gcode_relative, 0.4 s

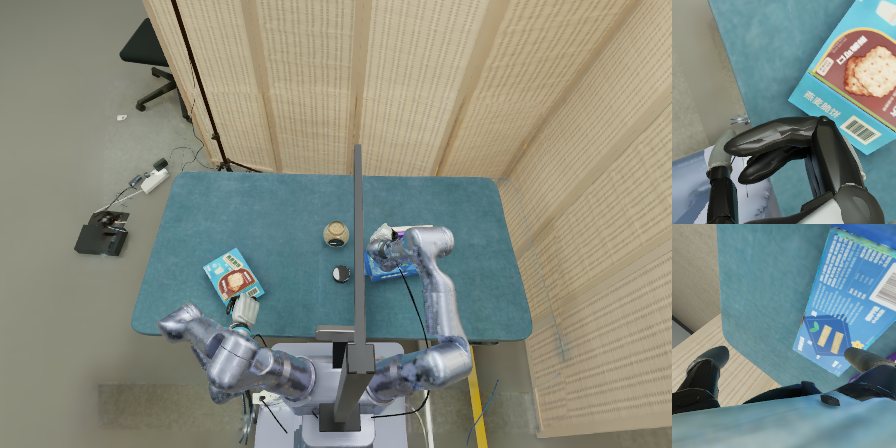R 420 -184 156, -30 -58 -76, 79 29 -53, 97, tips 2 76 131, -8 162 133, -17 81 89, -32 82 77, -48 77 69. L 222 329 79, 10 33 -94, 95 -31 -1, 96, tips 15 72 135, 25 159 140, 39 80 103, 47 80 80, 66 76 77. Camera -175 29 1318, 52 -1 -85, 2 -100 3

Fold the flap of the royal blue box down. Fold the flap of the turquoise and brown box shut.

T1 G91 G1 X-14.4 Y27.3 Z3.6 A-3.8 B3.6 C2.5 S102.9
T2 G91 G1 X0.2 Y-0.2 Z0.1 A0.0 B0.0 C0.0 S103.0
